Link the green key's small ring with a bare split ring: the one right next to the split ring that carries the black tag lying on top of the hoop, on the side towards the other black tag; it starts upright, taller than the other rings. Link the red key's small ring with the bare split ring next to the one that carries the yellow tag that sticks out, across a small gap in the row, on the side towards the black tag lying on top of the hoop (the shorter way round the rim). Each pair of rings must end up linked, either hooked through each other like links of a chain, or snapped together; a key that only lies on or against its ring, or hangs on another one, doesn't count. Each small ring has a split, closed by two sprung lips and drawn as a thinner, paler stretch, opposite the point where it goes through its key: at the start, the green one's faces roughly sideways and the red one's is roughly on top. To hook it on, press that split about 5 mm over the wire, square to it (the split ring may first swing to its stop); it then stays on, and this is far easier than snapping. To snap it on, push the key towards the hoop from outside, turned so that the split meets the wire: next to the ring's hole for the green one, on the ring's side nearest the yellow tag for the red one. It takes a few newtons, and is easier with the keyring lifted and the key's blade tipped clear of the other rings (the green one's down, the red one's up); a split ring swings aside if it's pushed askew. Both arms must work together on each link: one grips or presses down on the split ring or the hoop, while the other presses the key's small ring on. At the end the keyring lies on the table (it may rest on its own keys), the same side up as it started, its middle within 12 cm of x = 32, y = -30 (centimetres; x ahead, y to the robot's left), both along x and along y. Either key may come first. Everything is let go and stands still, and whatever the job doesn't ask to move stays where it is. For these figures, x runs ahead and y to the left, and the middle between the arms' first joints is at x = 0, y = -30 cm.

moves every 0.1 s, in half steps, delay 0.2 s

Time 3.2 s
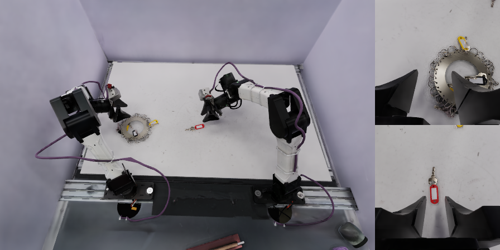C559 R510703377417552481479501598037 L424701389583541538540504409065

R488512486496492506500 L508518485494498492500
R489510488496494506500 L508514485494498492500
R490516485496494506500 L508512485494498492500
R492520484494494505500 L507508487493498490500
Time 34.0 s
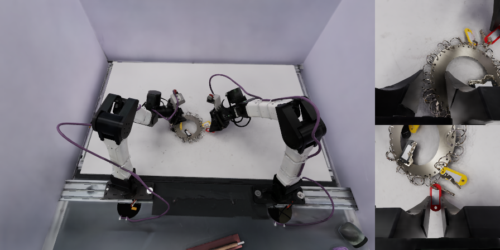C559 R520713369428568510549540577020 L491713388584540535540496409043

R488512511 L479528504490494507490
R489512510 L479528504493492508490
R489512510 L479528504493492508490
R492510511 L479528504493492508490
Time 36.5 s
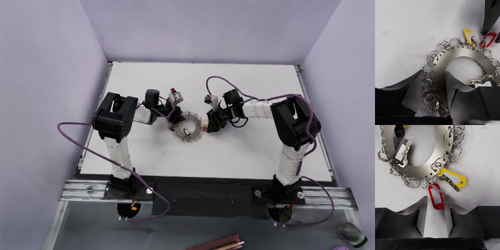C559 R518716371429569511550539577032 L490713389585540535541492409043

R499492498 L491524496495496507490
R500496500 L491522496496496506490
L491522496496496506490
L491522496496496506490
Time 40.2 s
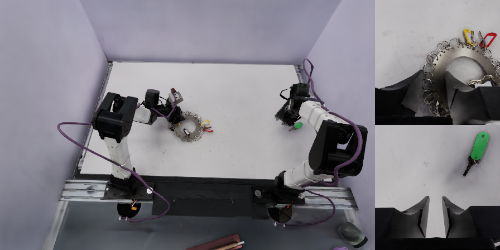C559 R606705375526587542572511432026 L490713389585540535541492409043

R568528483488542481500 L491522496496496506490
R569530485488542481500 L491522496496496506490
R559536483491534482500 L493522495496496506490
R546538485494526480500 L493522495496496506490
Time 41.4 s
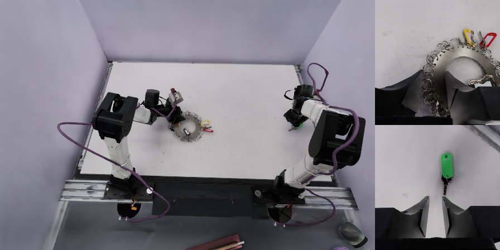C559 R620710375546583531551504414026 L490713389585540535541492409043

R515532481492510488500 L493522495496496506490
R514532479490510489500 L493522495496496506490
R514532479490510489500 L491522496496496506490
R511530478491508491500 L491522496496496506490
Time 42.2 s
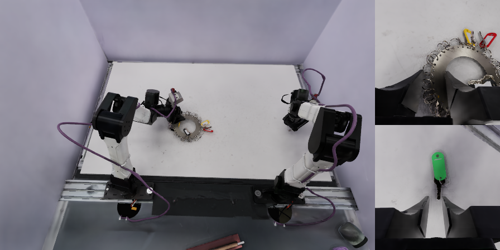C559 R622715372551582526547499412026 L490713389585540535541492409043

L491522496496496506490
R499498503 L493522495496496506490
R499498503 L493522495496496506490
R499498503 L491522496496496506490
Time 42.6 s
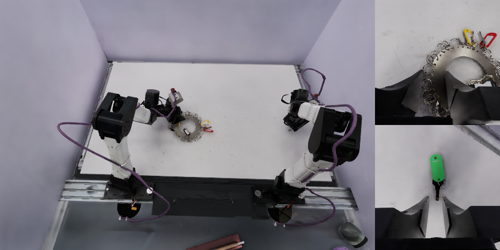C559 R622715372553581526546498411026 L490713389585540535541492409043

R499496503 L491522496496496506490
R499498503 L493522495496496506490
R499498503 L493522495496496506490
R499498503 L491522496496496506490
R499498503 L491522496496496506490
R499498503 L493522495496496506490
R499498503 L493522495496496506490
L491522496496496506490
L491522496496496506490
L493522495496496506490
L491522496496496506490
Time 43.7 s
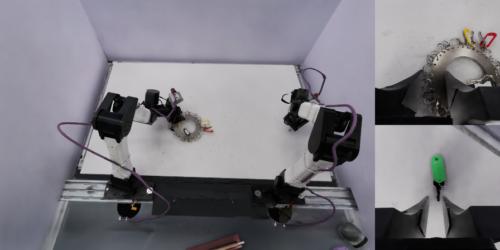C559 R623714373553581526546499411026 L490713389585540535541492409043

R498510496502500499500 L494520496496498506490
R499516494503502496500 L494516496498498505490
R500520491503502496500 L495514498
R499522489 L495514498
R498526487500504496500 L496512497
R499528489 L497510499499498503490
R501530488502504495500 L497508499
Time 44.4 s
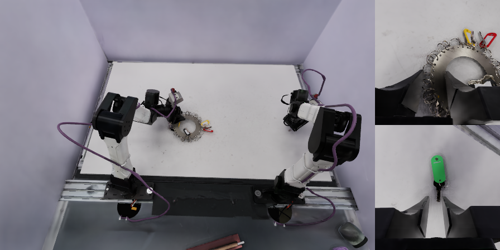C559 R623715373553580527546499411026 L490713389585540535541492409042

R503528487502504495500 L497506499
R503520489502504495500 L497506499
R504512491502504495500 L497506499
R504508491502504495500 L498506501
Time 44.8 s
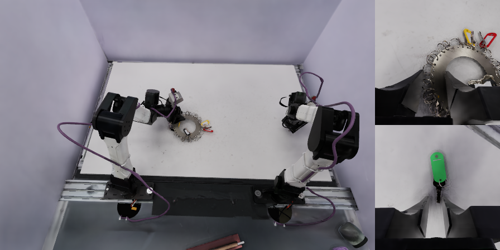C559 R622718372553581527546500411026 L490713389585540535541492409042

R503508489499504494500 L498506501
R504510487499504494500 L498506501
R504510487499504494500 L498506501
R503510487 L498506501
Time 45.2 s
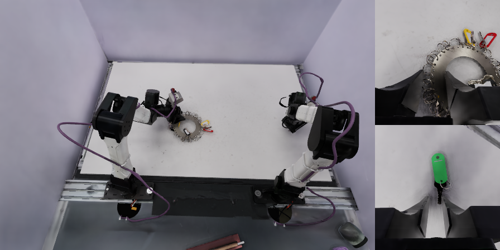C559 R622719373553580528546500411026 L490713389585540535541492409042

R502508490 L498506501
R501508488 L496506502
R501508488 L498506501
R501508488496500502495 L498506501
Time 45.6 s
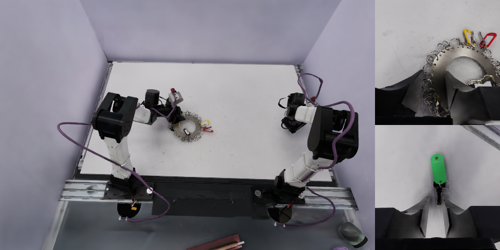C559 R623719373555578528545500411026 L490713389585540535541492409042

R499508489496500502495 L498506501
R497508490496500502490 L498506501
R494508492497498504490 L498506501
R494508492496498505491 L496506502
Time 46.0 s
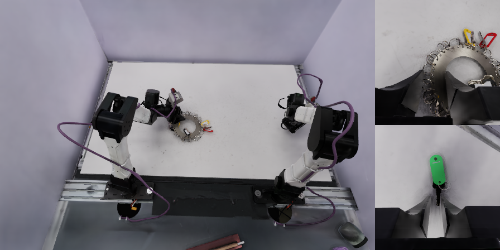C559 R623719372557578528545500411021 L490713389585540535541492409042

R494508492496498505493 L496506502
R492508493496498506494 L498506501
R492508493496498506495 L498506501
R491508496496498506495 L496506502
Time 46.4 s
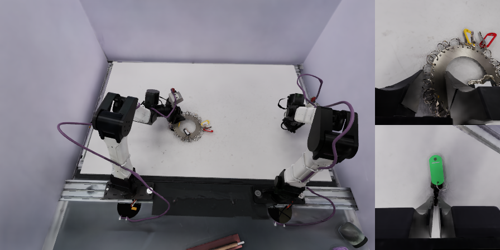C559 R623719372558577527544499410009 L490713389585540535541492409042

R491508496496498506495 L496506502
R491508496496496506495 L498506501
R491508496496498506505 L498506501
R491508496496498506500 L498506501
R491508496496498506500 L496506502
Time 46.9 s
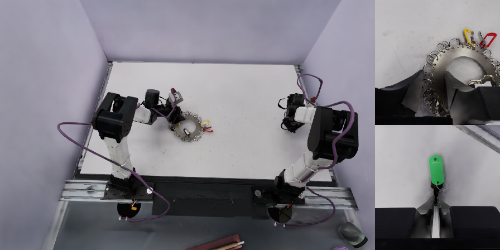C559 R623719372558577527544499410008 L490713389585540535541492409042

R491508496496498506500 L498506501
R493506495497498504500 L498506501
R494506496 L498506501
R494506496 L496506502
R494506496 L498506501
R484484495500494500490 L498506501
R473462491503492496493 L498506501
R451446483503484492493 L498506501
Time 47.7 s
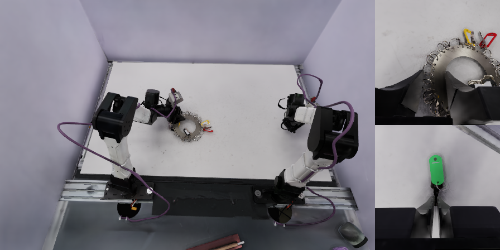C559 R623719372558577527544499410008 L490713389585540535541492409042

R435430479505476488493 L496506502
R429424485511470486493 L498506501
R434426489514468484493 L498506501
R444438488513472482493 L498506501
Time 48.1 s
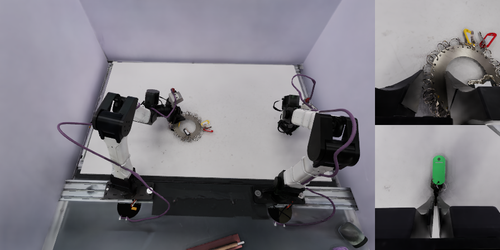C559 R614716368553579530553497415008 L490713389585540535541492409042

R443444485511470481493 L498506501
R443444485512470480493 L498506501
R448442486512472480493 L498506501
R448442486514470479493 L496506502
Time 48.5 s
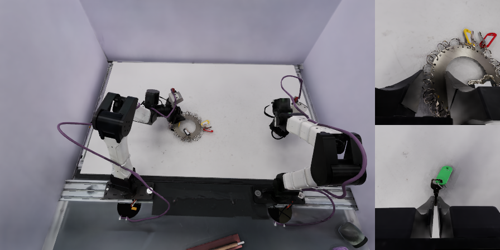C559 R600710364547577542568499426008 L490713389585540535541492409042

R448446486514470479493 L498506501
R452452486514472479493 L496506502
R448458486517472480493 L498506501
R445462485520472483493 L498506501
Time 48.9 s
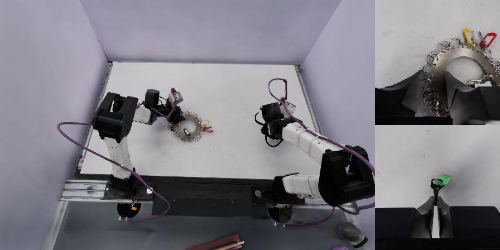C559 R588706360540575552581498441008 L490713389585540535541492409042

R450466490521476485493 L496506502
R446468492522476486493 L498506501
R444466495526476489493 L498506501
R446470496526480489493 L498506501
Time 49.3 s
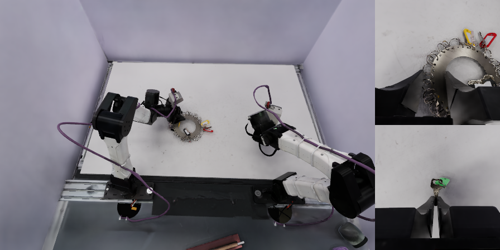C559 R576705355532573560591495459008 L490713389585540535541492409042

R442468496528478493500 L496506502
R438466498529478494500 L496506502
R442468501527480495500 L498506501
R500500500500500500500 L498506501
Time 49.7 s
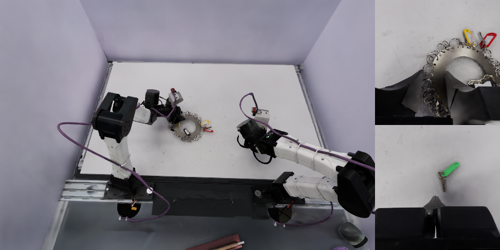C559 R565705351522570567597492476000 L490713389585540535541492409042

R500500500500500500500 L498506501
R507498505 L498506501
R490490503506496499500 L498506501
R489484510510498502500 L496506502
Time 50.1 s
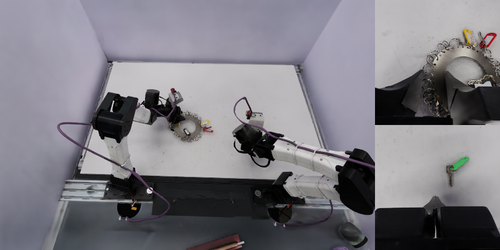C559 R562707348519572567598491482000 L490713389585540535541492409042

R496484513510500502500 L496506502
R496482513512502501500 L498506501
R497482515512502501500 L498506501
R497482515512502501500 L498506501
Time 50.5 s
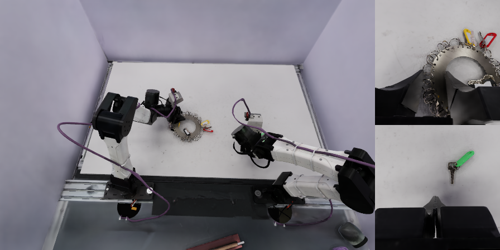C559 R561707347518573566598490484000 L490713389585540535541492409042

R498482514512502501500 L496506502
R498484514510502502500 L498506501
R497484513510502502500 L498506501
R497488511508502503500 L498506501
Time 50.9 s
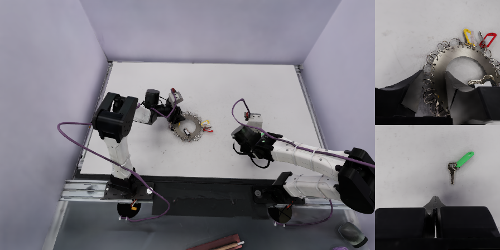C559 R561707347518572567598490484000 L490713389585540535541492409042

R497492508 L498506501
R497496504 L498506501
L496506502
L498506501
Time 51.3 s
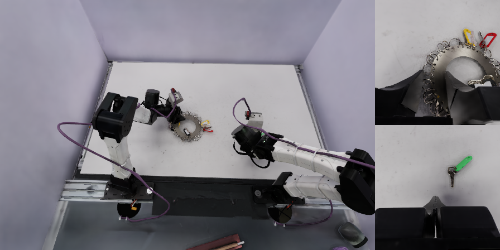C559 R561705348518569570598491483000 L490713389585540535541492409042

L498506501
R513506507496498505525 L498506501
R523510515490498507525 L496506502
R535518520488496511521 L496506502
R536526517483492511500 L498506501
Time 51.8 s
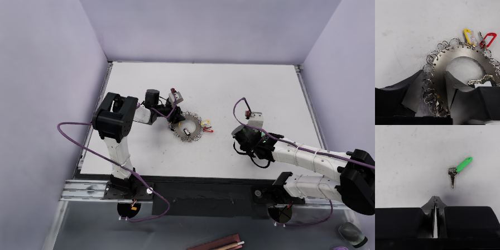C559 R561705349518569570598493482014 L490713389585540535541492409042

R519528506484486508500 L498506501
R507526505485484510500 L496506502
R502524504487484509500 L498506501
R507524505487488509500 L498506501
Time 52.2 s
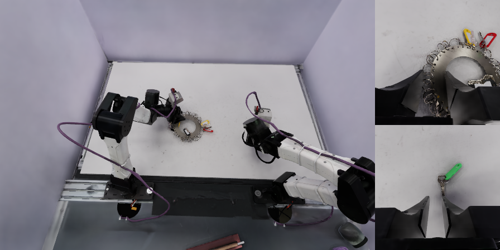C559 R568706353518572567598496479025 L490713389585540535541492409042

R505524502488488508500 L498506501
R502526499490488507500 L498506501
R501532497490488507500 L496506502
R501534497489490505500 L498506501
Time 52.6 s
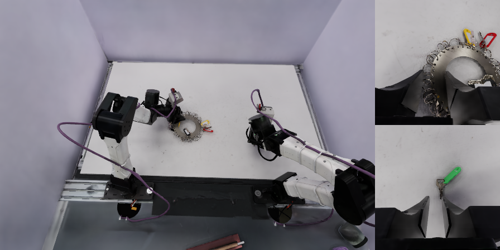C559 R570707355514574566598498481025 L490713389585540535541492409042

R499532498489490505500 L498506501
R496526497491490505500 L498506501
R495520494494492505500 L496506502
R495518494494492505500 L496506502
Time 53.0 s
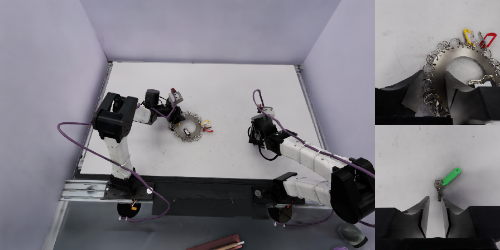C559 R571709356512575564598499482025 L490713389585540535541492409042

R495516494494494505500 L498506501
R495514494493494504500 L498506501
R495514494495496503500 L496506502
R496512493495496503500 L496506502
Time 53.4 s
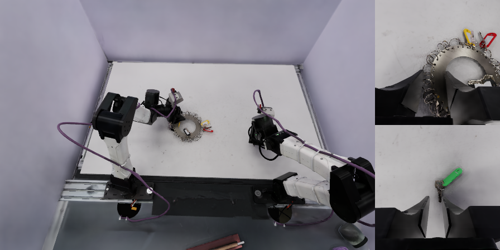C559 R571710356510576564599500484025 L490713389585540535541492409042

R498508496 L496506502
L498506501
L496506502
L496506502
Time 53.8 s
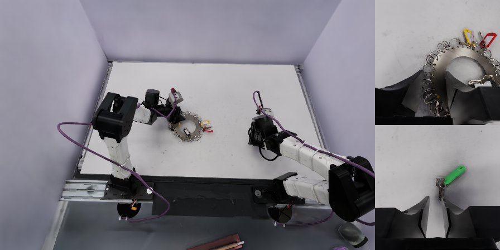C559 R570712355508578562599501486025 L490713389585540535541492409042

L498506501
L498506501
R504504500504500487495 L496506502
R508512498507498474495 L498506501
R512518496509498461500 L498506501
R515522494511498456500 L498506501
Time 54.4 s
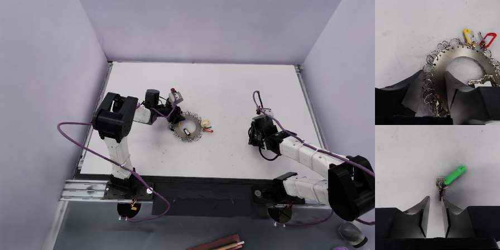C559 R570712355509578562599500486022 L490713389585540535541492409042

R521516501512502462500 L498506501
R522510504512506471500 L496506502
R520504508511506478500 L496506502
R514506506511506486500 L498506501
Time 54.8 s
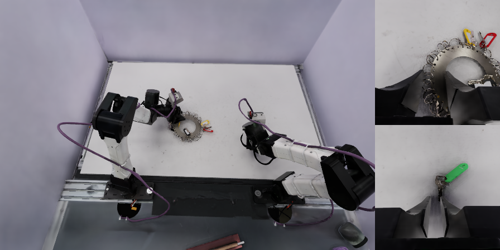C559 R570717353519575564598484490020 L490713389585540535541492409042

R511510503508504489500 L496506502
R510510502507504492500 L496506502
R509508500504502494500 L498506501
R511508495501502493500 L496506502
